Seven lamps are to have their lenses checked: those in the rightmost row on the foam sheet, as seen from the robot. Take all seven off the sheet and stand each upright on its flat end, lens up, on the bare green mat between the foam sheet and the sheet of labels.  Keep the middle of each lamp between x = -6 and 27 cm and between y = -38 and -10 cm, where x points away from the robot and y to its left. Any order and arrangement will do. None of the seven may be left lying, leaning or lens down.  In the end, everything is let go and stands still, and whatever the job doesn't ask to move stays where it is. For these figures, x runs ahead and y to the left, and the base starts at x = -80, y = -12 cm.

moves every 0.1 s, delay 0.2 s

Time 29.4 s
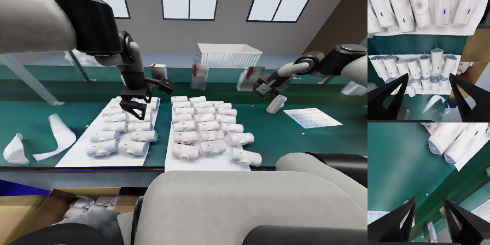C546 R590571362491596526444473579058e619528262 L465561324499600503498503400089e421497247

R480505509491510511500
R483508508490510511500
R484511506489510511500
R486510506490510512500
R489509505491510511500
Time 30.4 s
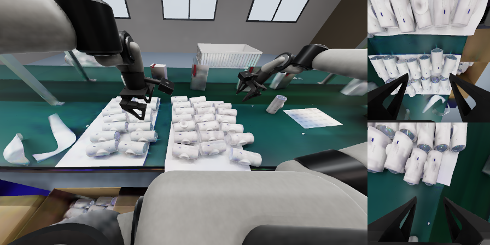C546 R574574368460591507480484597058e610518275 L465561324499600503498503400089e421497247

R497506501492507508500
R499506501492507508500
R499506500491508509500
R499505499490509511500
R501504499494506507500
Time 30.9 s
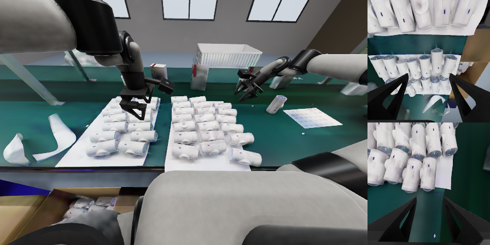C546 R572576369446584502494494600058e609520278 L465561324499600503498503400089e421497247

R503503500498502502500
hold
hold
hold
hold
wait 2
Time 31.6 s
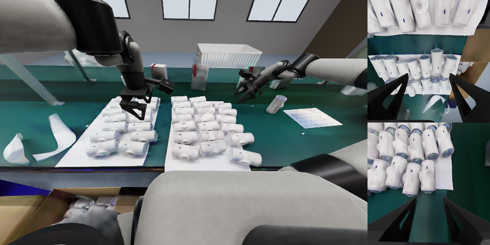C546 R572577369441581501500499600058e609521279 L465561324499600503498503400089e421497247

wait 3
R489506499500500500495
R478512498500501500495
R473517498
R476515499
R485512501
R491511500
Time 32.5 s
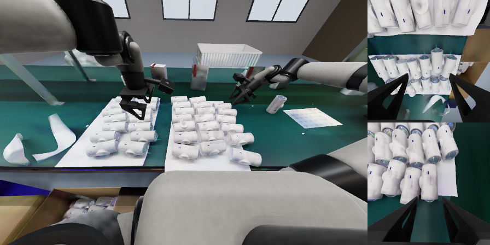C546 R565583368441581500500500600053e608522280 L465561324499600503498503400089e421497247

R496510500
R497509500
R497507501e496496504
R497506501e496495504
R498505501
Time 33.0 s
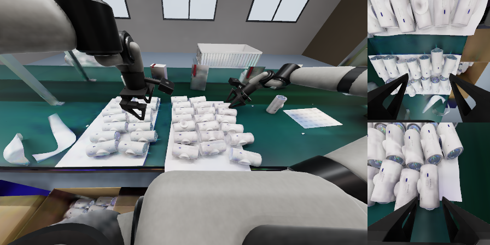C546 R563588368441581500501501600053e608523281 L465561324499600503498503400089e421497247

R497501503
R497499505
R498496508
R499500505
R498504500
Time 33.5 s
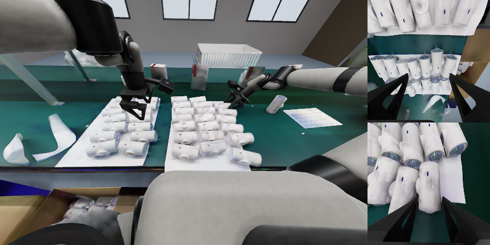C546 R563590369442581500501501600053e606522283 L465561324499600503498503400089e421497247

R498506499e497496502
R498506500e496495503
R498504500
R496498502
R496498502502499500460
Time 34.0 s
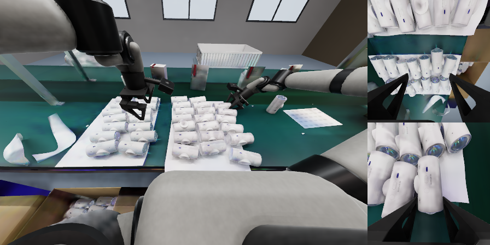C546 R563594368442581499501502600053e605522284 L465561324499600503498503400089e421497247

R496497502501499500460
R497497502501499500460
R497497502502499500460
R498497502502500500460
R498491501
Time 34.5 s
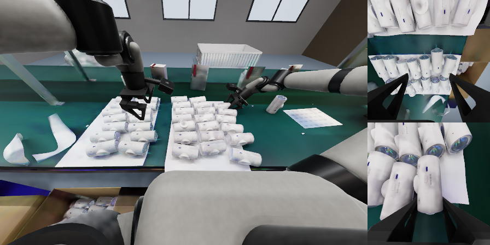C546 R563593368442581499501502600048e605521284 L465561324499600503498503400089e421497247

R498486501
R503473502
R506464501
R504474501
R501489500
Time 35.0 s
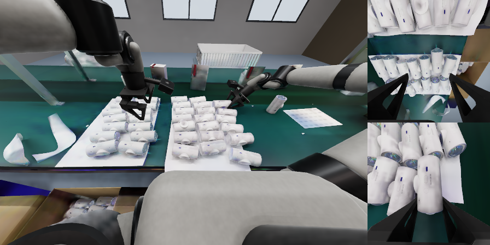C546 R563586369442581500500500600048e605519283 L465561324499600503498503400089e421497247

R501499498
R501501498
R501501498
R501501498
hold
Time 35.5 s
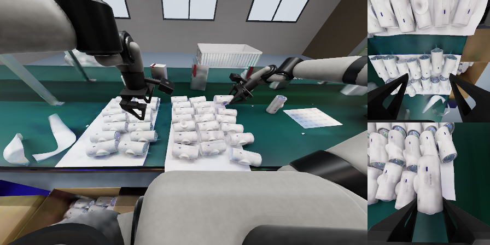C546 R563582369442581501500499600048e605517282 L465561324499600503498503400089e421497247

hold
hold
R502496500503497497490
R505491500507493495490
R508484501511489492490
R509477503513488491490
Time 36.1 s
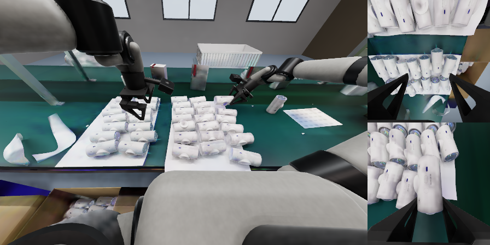C546 R565582368446584501494495600048e606516280 L465561324499600503498503400089e421497247

R511475502514488491490
R512476501514487491490
R513476502513487491490
R514476502513488491490
R515477502513488491490
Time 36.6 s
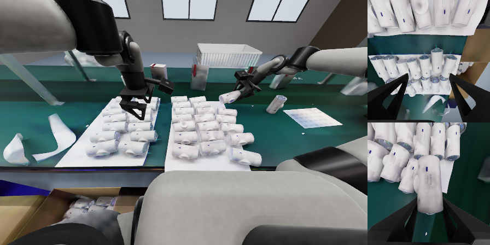C546 R571572369459591509471477593048e609514276 L465561324499600503498503400089e421497247

R515477501513488491490
R516479501513487491490
R516478502514487491490
R518480502514488491490
R521480504514488492490
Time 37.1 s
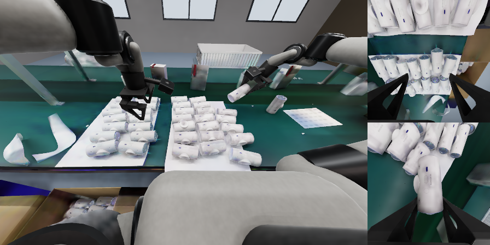C546 R578564368470593519449467580048e611515271 L465561324499600503498503400089e421497247

R522483504514488492490
R523485504515489492490
R522492503514488492490
R523496504514488492490
R521504503514488492490
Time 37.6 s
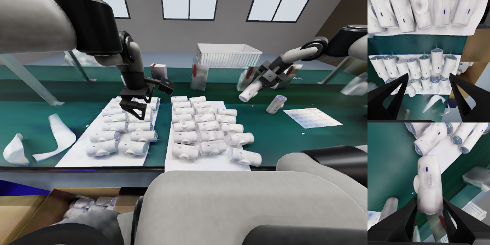C546 R590559368480592534428463558048e615519267 L465561324499600503498503400089e421497247

R519513501512488492490
R516519500511488493490
R512518500512488492490
R508517500512488492490
R504518498511487493490
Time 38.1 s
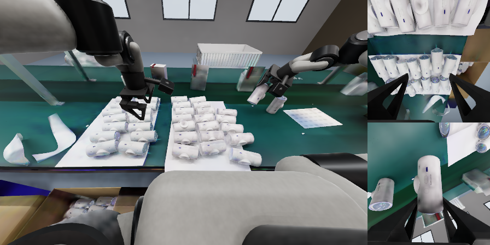C546 R600564370487584552412466533048e618528263 L465561324499600503498503400089e421497247

R504517498511488492490
R504516499512488492490
R502514499512487492490
R502512500511489493490
R500507500507493496490
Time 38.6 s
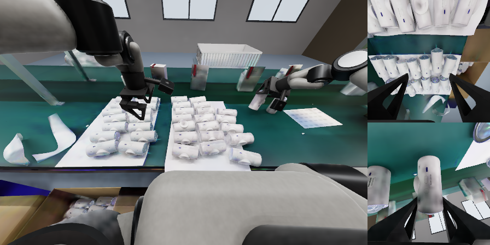C546 R602572369487575565403478505048e620538258 L465561324499600503498503400089e421497247

R500504500507493496490
R500503501508492494490
R500503501508492495490
R499505500508491495490
R500505499510490493490
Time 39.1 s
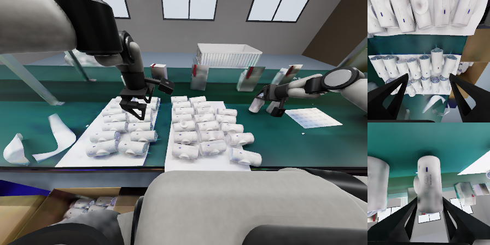C546 R603576370484566573401489488048e621544253 L465561324499600503498503400089e421497247

R499502499508492495490
R498502499504495497490
R499501500504496497490
R498501500503497499490
hold
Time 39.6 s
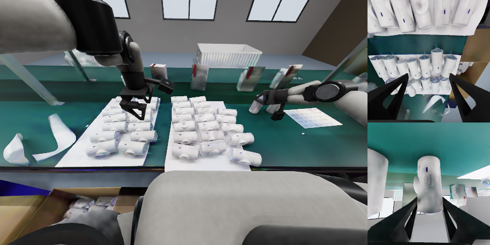C546 R603577370482560578402499478048e621548250 L465561324499600503498503400089e421497247

hold
hold
R499501500500499500521
R499501499500499500521
R499501499499499500519
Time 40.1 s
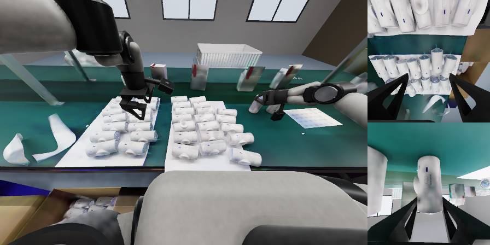C546 R603577370481559579403499478048e621548250 L465561324499600503498503400089e421497247

hold
hold
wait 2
R501496498498503501500
R502494495496505504500
R503491492492509507500
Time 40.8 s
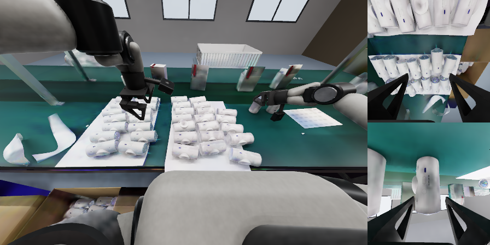C546 R603578369480560578403497477067e621548250 L465561324499600503498503400089e421497247

R504489490490512508500
R504485490490513508500
R504485489490513508500
R502486487489513509500
R501487487489512509500
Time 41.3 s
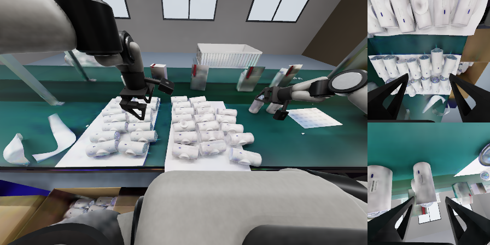C546 R603573363485572568402478501067e621546250 L465561324499600503498503400089e421497247

R498488487489512508490
R496489487489512508490
R492492488489512509495
R492493489489513509500
R489497491489513509500
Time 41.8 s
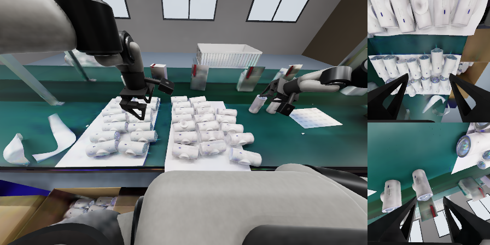C546 R600568357485581557409466524057e621545250 L465561324499600503498503400089e421497247

R485499492489512509500
R483502493488512509500
R483504494488512509500
R483506495488511509500
R483507495488511509500
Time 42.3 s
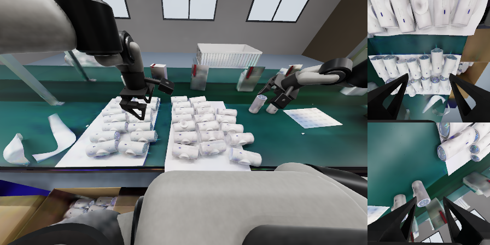C546 R593567353482587545425458551057e621545250 L465561324499600503498503400089e421497247

R483508496487511509500
R482510497487511508500
R484510498487511508500
R484510497487511509500
R487511497487512509500
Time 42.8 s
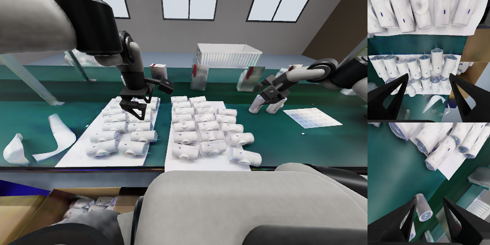C546 R584570353473591531449459576057e621543252 L465561324499600503498503400089e421497247

R487511497487511509500
R488511497486510509500
R490510498487511509500
R492509498487512509500
R494507499488511508500
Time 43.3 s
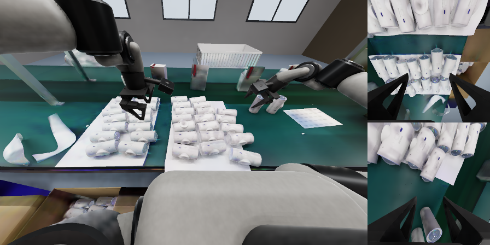C546 R578574353462591519473470591057e621540255 L465561324499600503498503400089e421497247

R497505499492506505500
R497504500493507506500
R496505500491510508500
R498505500492508506500e500491504
R498504500492508506500e500490504
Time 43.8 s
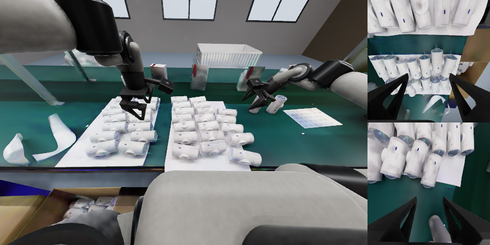C546 R576576353454588512489481598057e620538258 L465561324499600503498503400089e421497247

R495498500491510508500
R495496501490511509500
R498501501489512510500
R500502501493508506500
R500501500497502501500
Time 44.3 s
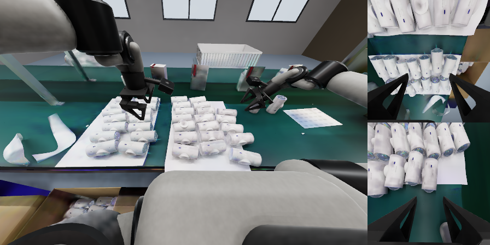C546 R575578353443582507509498600057e620535259 L465561324499600503498503400089e421497247

hold
hold
hold
hold
hold
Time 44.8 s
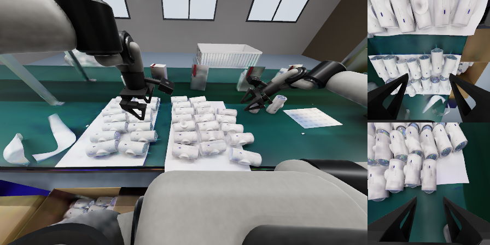C546 R575578353442581506510500599057e620534260 L465561324499600503498503400089e421497247

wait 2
R491506501500501501500
R483514502500502501500
R479520501
R480525498
R485523499
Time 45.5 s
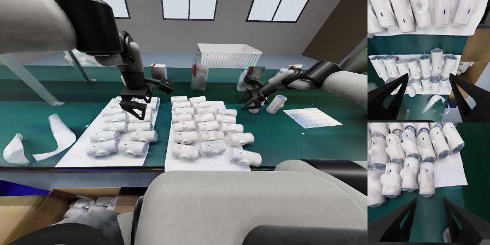C546 R569582355442581508513499599057e619533262 L465561324499600503498503400089e421497247

R487521499
R490517499
R493515500
R495512499
R497509499
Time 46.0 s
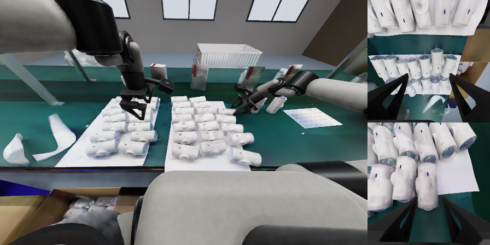C546 R565589355442581507513500599057e618532265 L465561324499600503498503400089e421497247

R498506500
R498505500
R499503500501500500460
R499502500501500500460
R499502499500500500460
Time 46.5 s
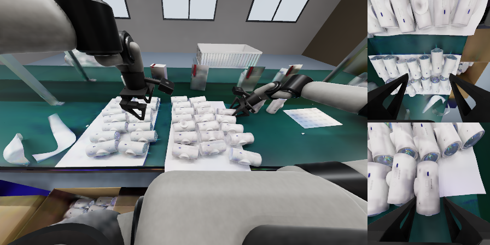C546 R565591355442581507513500599048e618532266 L465561324499600503498503400089e421497247

R499502499500500500460
R499502499500500500460
R499496499
R499490499
R502477499
R505466499
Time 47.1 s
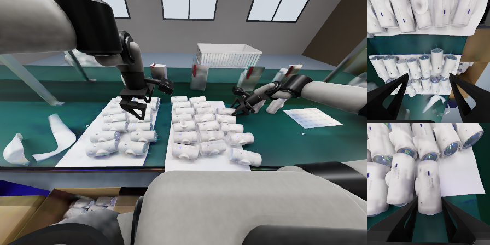C546 R565591354442581507513501599048e618532266 L465561324499600503498503400089e421497247

R503471502
R500484502
R500495500
R500497499
R500498499
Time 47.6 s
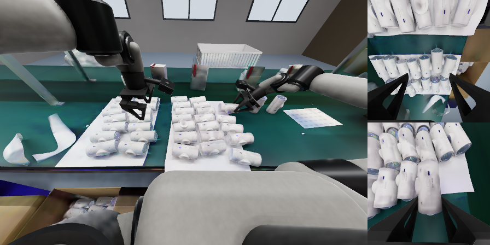C546 R566584355443582508513500599048e618530265 L465561324499600503498503400089e421497247

R500497499
R500497500
R501498500
R501498501
R501498501
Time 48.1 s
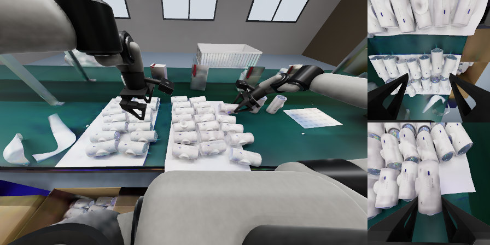C546 R566583354442581507513501599048e618530264 L465561324499600503498503400089e421497247

R500498501
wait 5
R504495500503497497490
R508489500506493493490
R513484499510490489490
R514482496511488488490
R518483495511488488490
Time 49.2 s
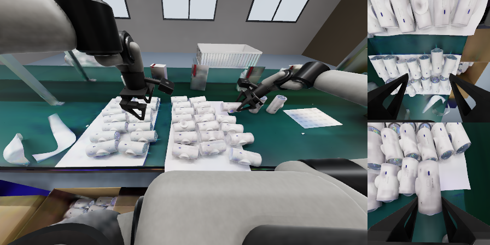C546 R569579355450586509505493600048e619531262 L465561324499600503498503400089e421497247

R522484494511488488490
R523486493511488488490
R524487493511488488490
R525490492510488488490
R526491492510489487490
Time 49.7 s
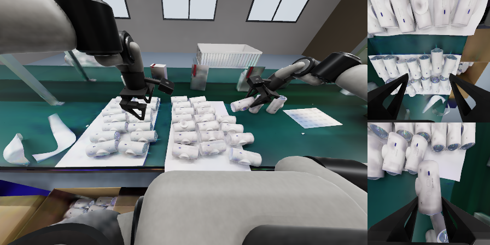C546 R583570351470594518478475594048e621538255 L465561324499600503498503400089e421497247

R527494493510489487490
R527497492510488488490
R528500492510489488490
R531501493510490488490
R530504493509489488490
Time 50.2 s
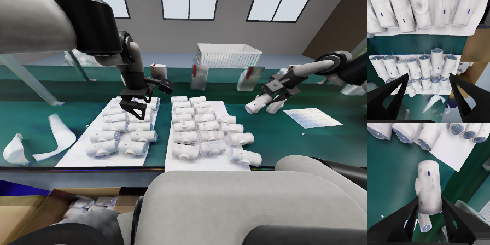C546 R595565348487594531455467583048e621547249 L465561324499600503498503400089e421497247

R530505494509489488490
R529508495509490488490
R527510497510490488490
R522512499510489488490
R520513500510488488490e498508488
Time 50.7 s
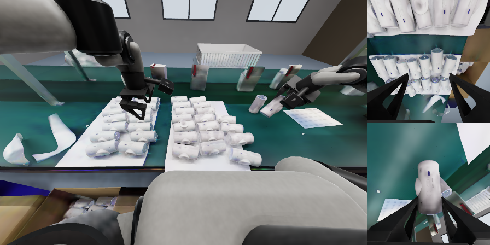C546 R610567345502589546432468566048e620555243 L465561324499600503498503400089e421497247

R516514502510488489490e498507489
R514518502508489488490
R508519503508488488490
R504517503508488489490
R500514501504492494490
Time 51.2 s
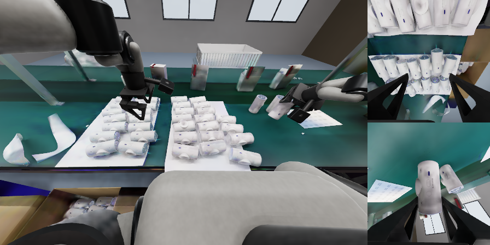C546 R620571347512577563414477545048e619559238 L465561324499600503498503400089e421497247

R498512501504493494490
R498511502506491492490
R498512501505491493490
R498513500504492493490
R497512500505491492490
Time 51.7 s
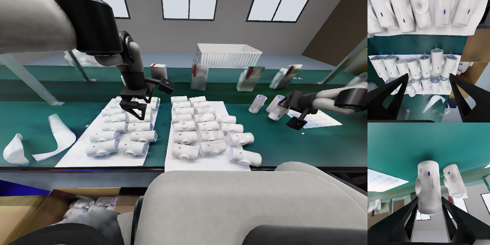C546 R622574349514567573406486531048e618564235 L465561324499600503498503400089e421497247

R496511500505491493490
R497510500504494495490
R496509501503496496490e496510497
R496508500501497498490e497508499
R496504500
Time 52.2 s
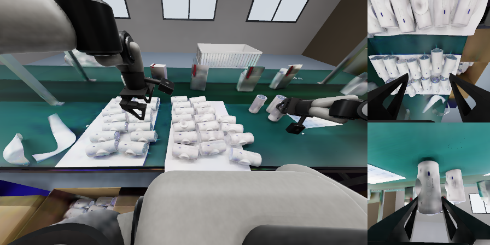C546 R622578350514559579402497520048e616567232 L465561324499600503498503400089e421497247

R495503500
R496502499
R496503499
R496503500
R497502500
R497502499
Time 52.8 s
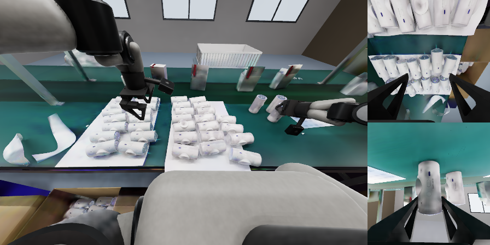C546 R622578350513558580402496519048e615569232 L465561324499600503498503400089e421497247

R498502500
R498501500
hold
hold
R500501500499500501521
R500501500499500501521
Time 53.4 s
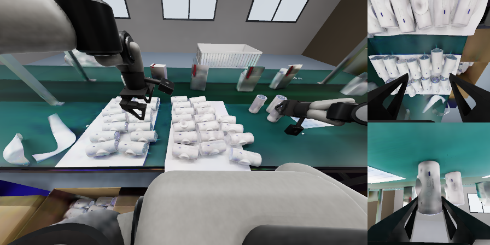C546 R622578350513558580402496519048e615569232 L465561324499600503498503400089e421497247

R500501499500500500519
R502500499
hold
hold
hold
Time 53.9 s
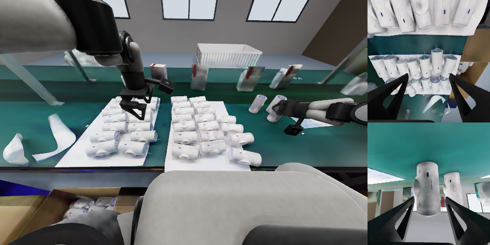C546 R621579350512559580402496518067e615569232 L465561324499600503498503400089e421497247

R500494494498503502500
R498489488496505505500
R497481483493508509500
R496477482492511511500
R488474487492512511500
R480476491490511511500
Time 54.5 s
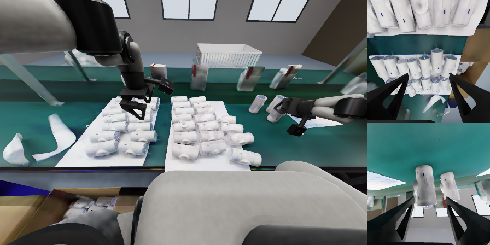C546 R618573343512568573405485529067e616567233 L465561324499600503498503400089e421497247

R474482503490511512500
R473490511490511512500
R484499508492506506500
R484500512493506506490
R478500518491510510490
